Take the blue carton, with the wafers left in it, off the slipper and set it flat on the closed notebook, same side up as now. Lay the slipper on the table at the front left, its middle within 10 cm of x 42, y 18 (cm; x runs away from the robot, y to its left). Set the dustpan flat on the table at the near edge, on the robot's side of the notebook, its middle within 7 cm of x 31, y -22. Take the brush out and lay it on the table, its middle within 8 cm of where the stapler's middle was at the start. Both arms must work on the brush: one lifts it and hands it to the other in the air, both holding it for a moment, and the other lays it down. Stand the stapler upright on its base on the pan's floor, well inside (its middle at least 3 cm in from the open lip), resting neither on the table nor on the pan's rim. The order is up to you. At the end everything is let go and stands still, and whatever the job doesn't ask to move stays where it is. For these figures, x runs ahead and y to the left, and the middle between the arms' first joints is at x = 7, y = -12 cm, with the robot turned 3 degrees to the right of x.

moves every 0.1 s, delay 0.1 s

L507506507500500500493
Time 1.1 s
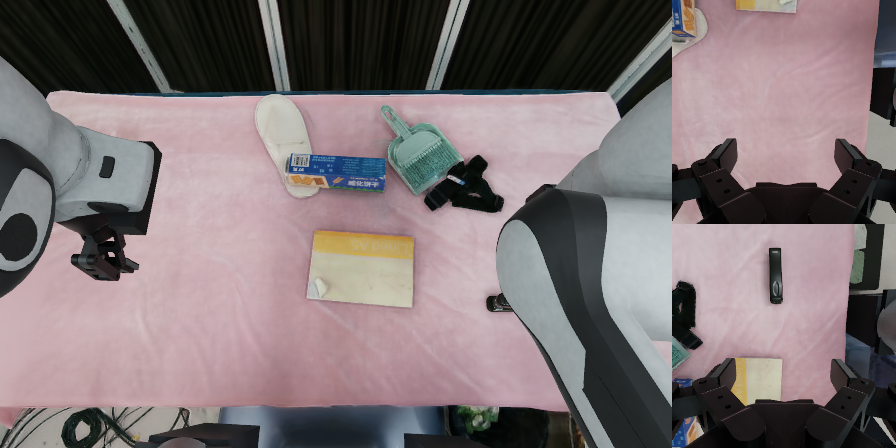C568 R563638290500600497495497400085e555549175 L434631299499600504497504400085e431550178

L514512513500500500493
L523519521499500500495
L530525527
L534529530
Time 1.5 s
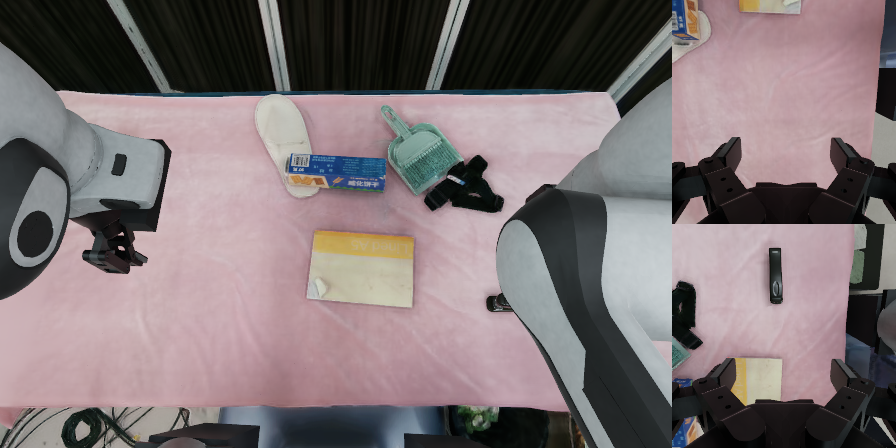C568 R563638290500600497495497400085e555549175 L437633302499600505496505400078e432548181

L536529532
L536529533
L535528533
L535528533
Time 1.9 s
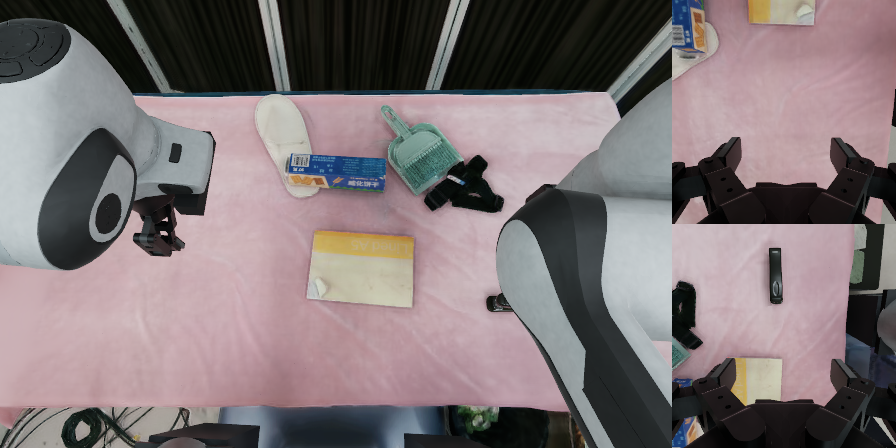C568 R563638290500600497495497400085e555549175 L445641310498600504495504400078e433544193

L535528533
L536528533498499499500
L536528533498499498500
L536529533498498498500
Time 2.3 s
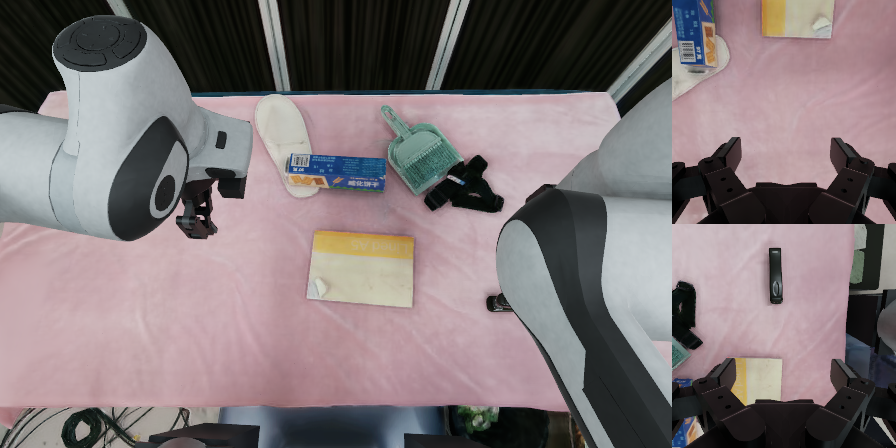C568 R563638290500600497495497400085e555549175 L454648318498600504494504400078e434542206

L536529534498498499500
L536530533498498499500
L535530534
L534530534
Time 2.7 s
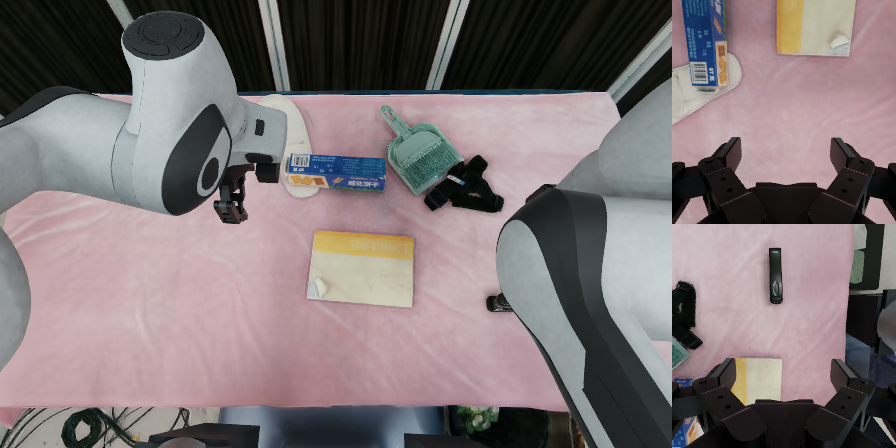C568 R563638290500600497495497400085e555549175 L463655326500600503495503400078e436542220

L533530534
L533530535
L533530535498499501500
L533531535
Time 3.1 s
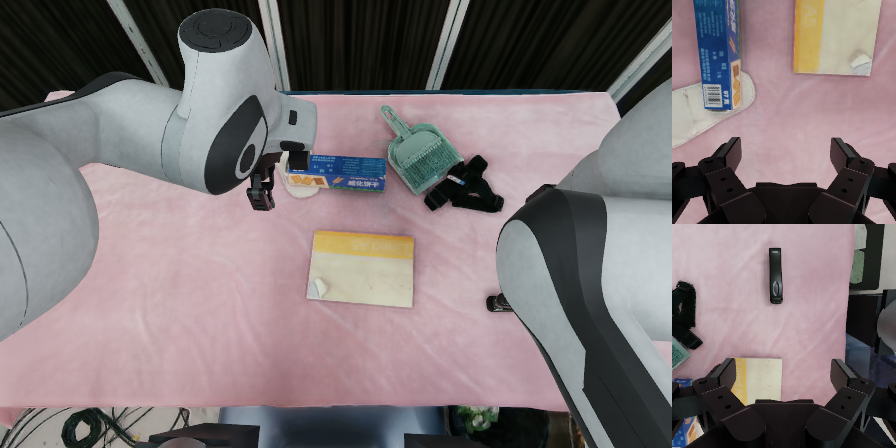C568 R563638290500600497495497400085e555549175 L472662334500600502495502400078e438544233

L533531535
L533531535
L533531535
L534531535
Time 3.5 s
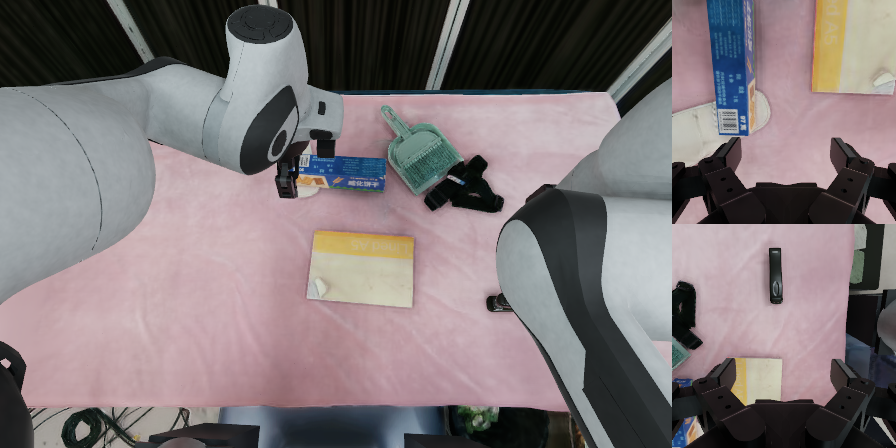C568 R563638290500600497495497400085e555549175 L481669342500600501494501400078e441548246

L533531535
L525524527
L522523525
L519520523
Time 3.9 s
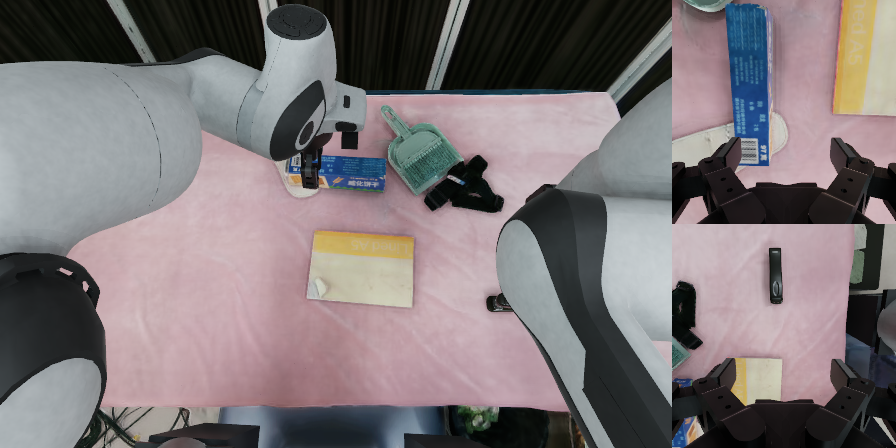C568 R563638290500600497495497400085e555549175 L489676350500600500494500400078e444554257

L518518522
L515516519
L513515516500499501500
L511514514
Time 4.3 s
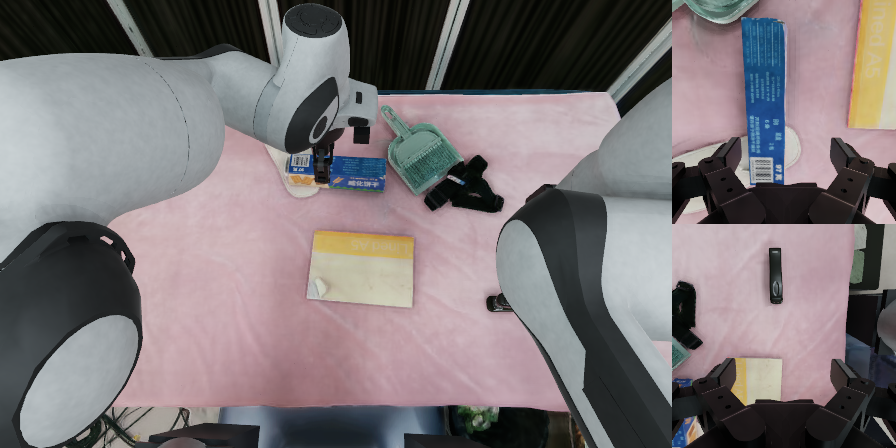C568 R563638290500600497495497400085e555549175 L494680355501600500494500400078e446558262

L509512513
L508511511
L507510510
L506510509
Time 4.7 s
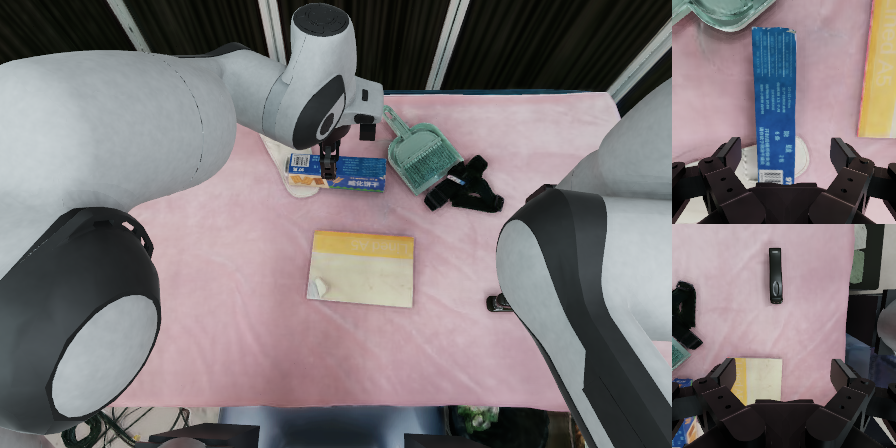C568 R563637290500600497495497400085e555549175 L497682357502600500494500400078e447561265

L506510509
L504509507
L502508505
L500506504499499503500
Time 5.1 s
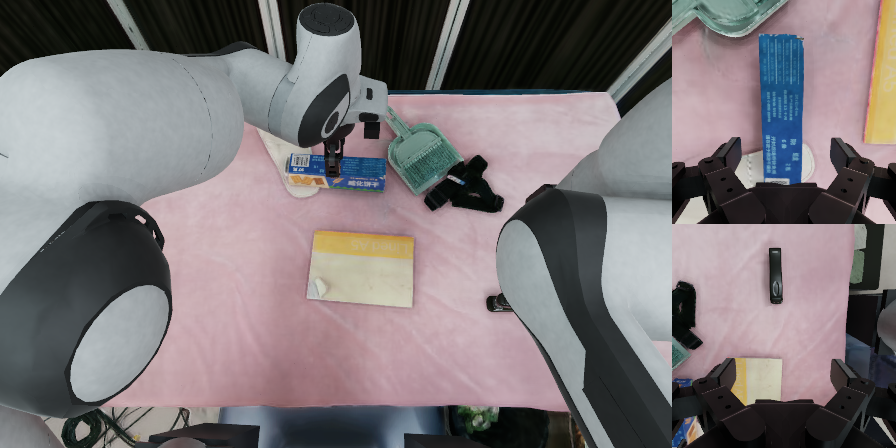C568 R563637290500600497495497400085e555549175 L498683359502600501494501400078e448563267

L499505503499499503500
L499504502
L500503501
hold
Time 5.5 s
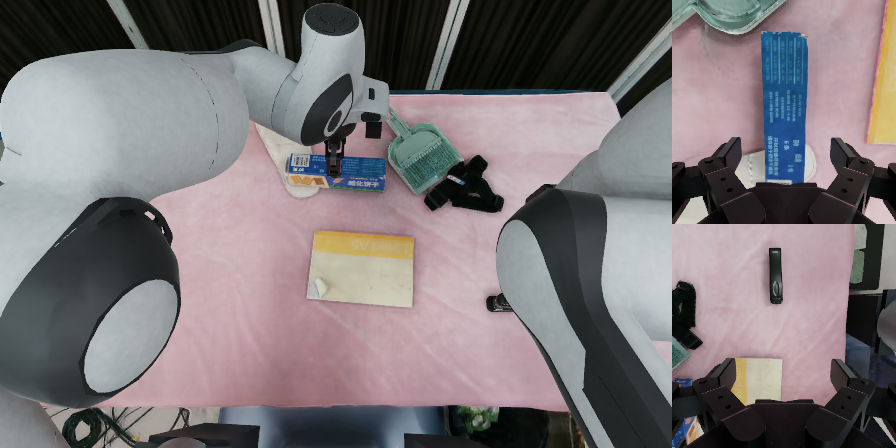C568 R563637290500600497495497400085e555549175 L498684360500600500495500400078e449564268

hold
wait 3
L500508499
L501516500
L502526500
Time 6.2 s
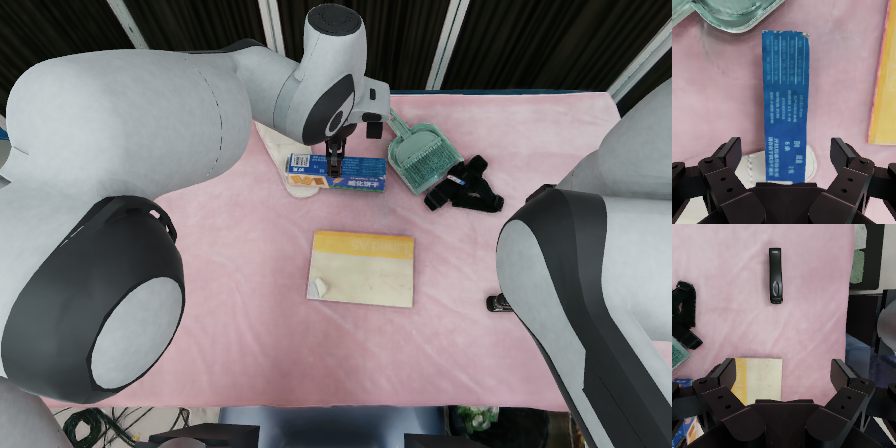C568 R563637290500600497495497400085e555549175 L498685360499600499495499400078e449565269

L503534501
L504536503
L504536504
L503530505
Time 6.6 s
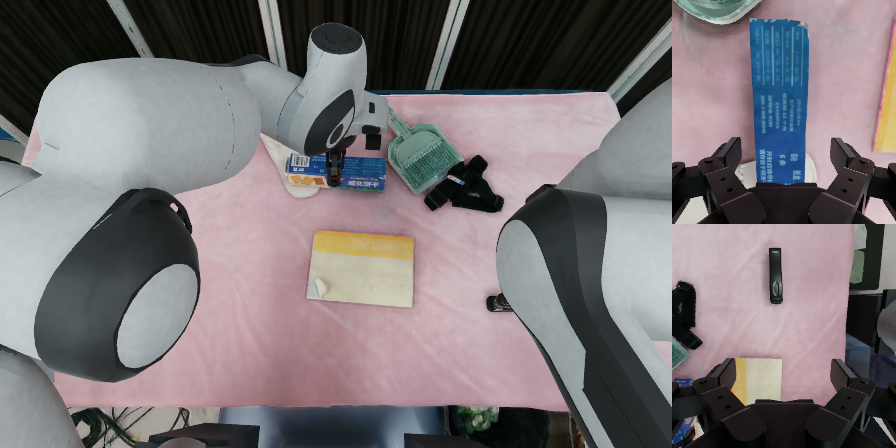C568 R563637290500600497495497400085e555549175 L498694359498600498495498400078e451568272

L503524505
L503514505502500498460
L503507505502500498460
L503502505503500498460
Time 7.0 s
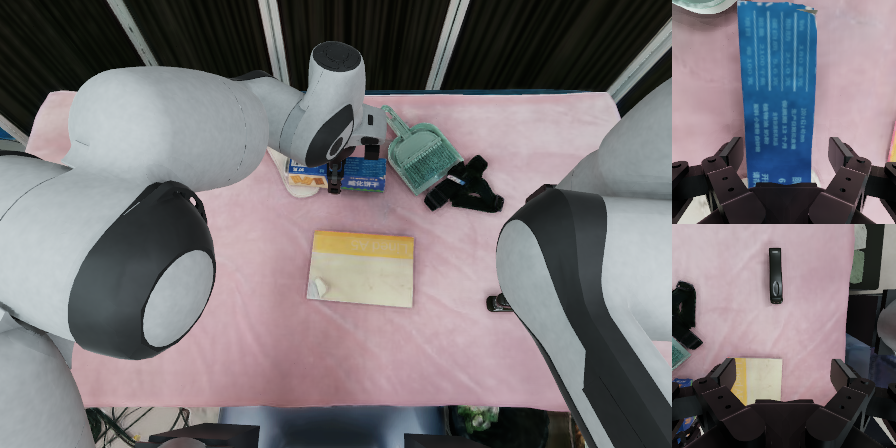C568 R563637290500600497495497400085e555549175 L498701359498600497495497400070e452572275

L503500505503500498460
L503500504502500499460
L502500503502500499460
L502500503502500499460
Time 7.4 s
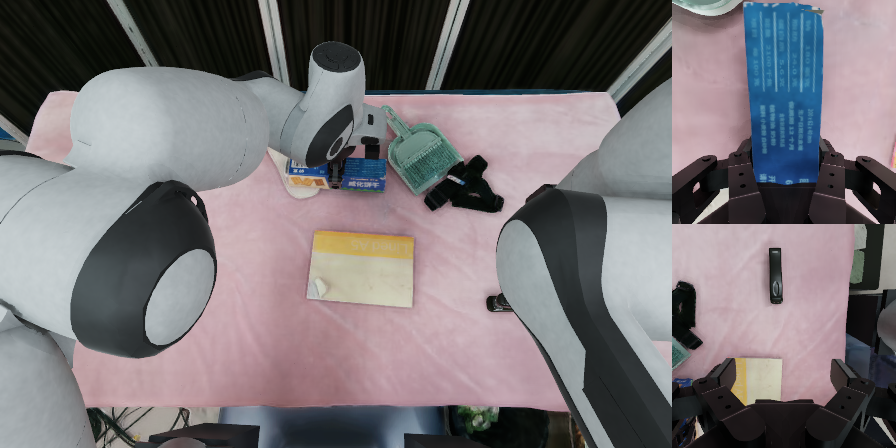C568 R563637290500600497495497400085e555549175 L498701359499600498495498400045e452572275

L502501502502500499460
L501501500501500499460
hold
L499501498
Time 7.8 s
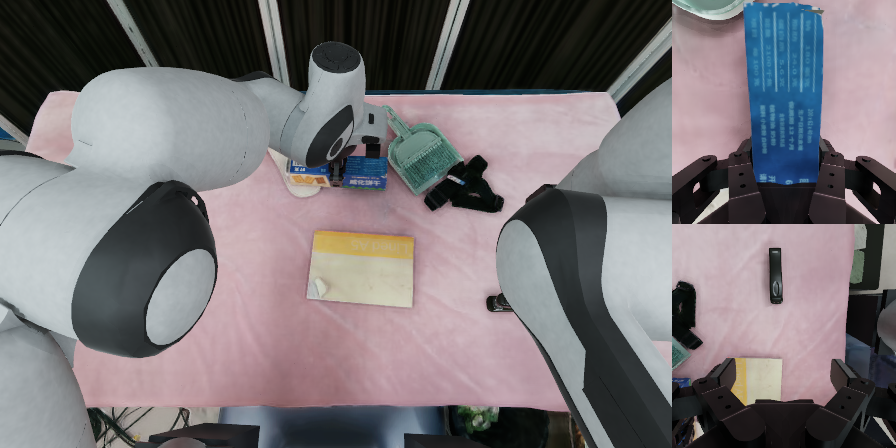C568 R563637290500600497495497400085e555549175 L499701360500600500495500400045e452572275

L499501498
L499501498
L499490498
L499479497
L501470492
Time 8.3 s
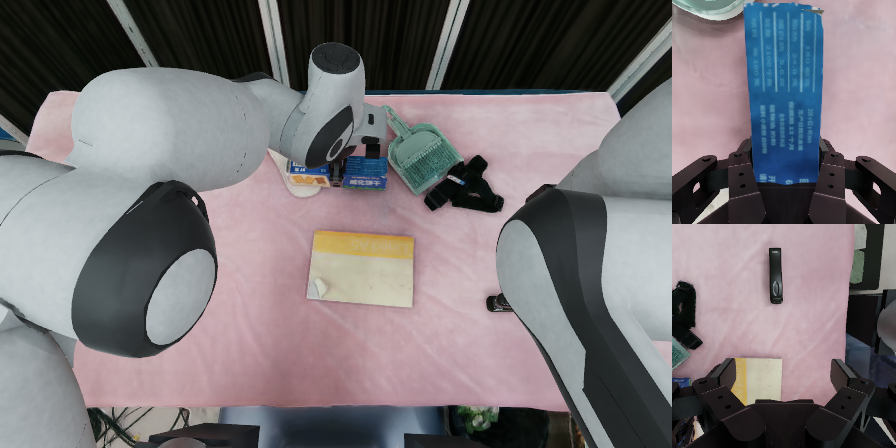C568 R563637290500600497495497400085e555549175 L499701360500600500495500400045e452572275

L502463486
L501467484
L500474484
L499482486497499501490
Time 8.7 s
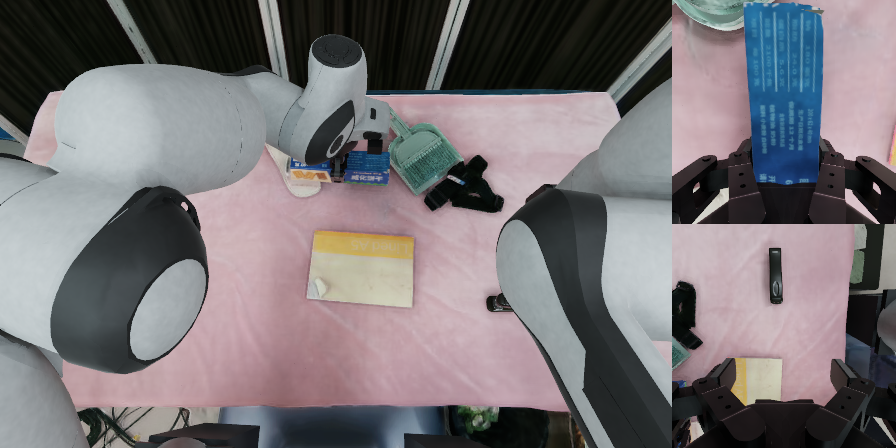C568 R563637290500600497495497400085e555549175 L500696360500600503494503400045e451569272

L498487488497499501490
L499490490497499500490
L499490491497499500490
L500490492
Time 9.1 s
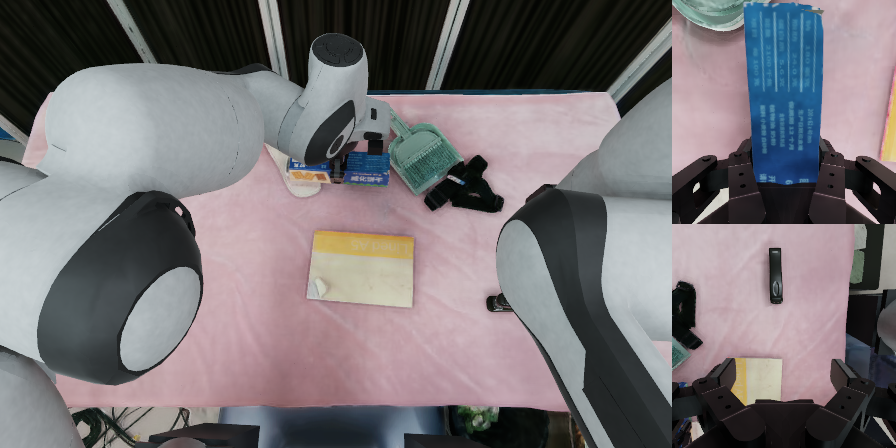C568 R563637290500600497495497400085e555549175 L499694359500600502494502400045e451567271

L500491495
L500494497
L500498499
hold
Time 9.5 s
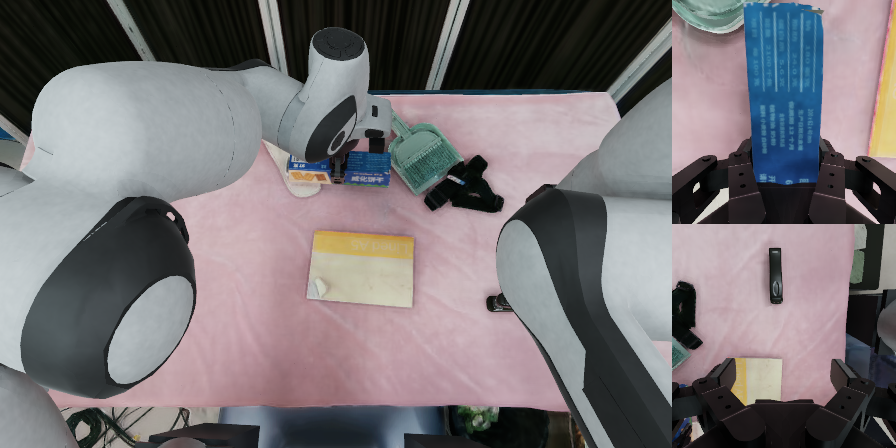C568 R563637290500600497495497400085e555549175 L500691357500600500495500400045e451566269

L500503501
L500503501
L500502502
L501502502
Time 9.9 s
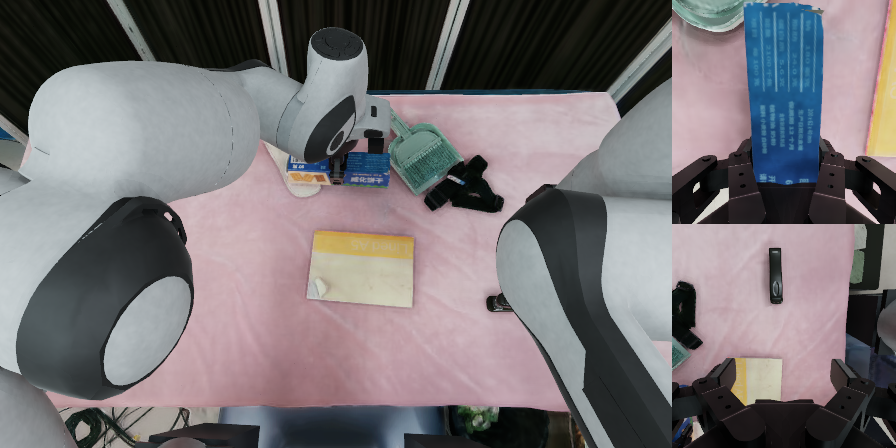C568 R563637290500600497495497400085e555549175 L499691357500600500496500400045e450566269

L501502502
L502502502
L501502502
L501502502
L504502490
L507502478
L510501465500501500490
L511498455
